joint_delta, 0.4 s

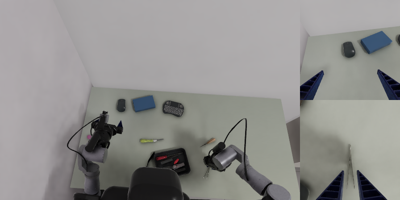R joints -30 -84 52 -112 -74 62 -31, 243 -365 34, 0 0 -100, -36 -93 0, 27. L joints -8 8 8 -137 15 82 93, 442 226 199, 81 -11 -58, -13 -99 1, 103. Camera 77 -4 1336, 40 2 -91, 6 -100 1

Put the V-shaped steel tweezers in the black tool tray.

R508528513530520488495497
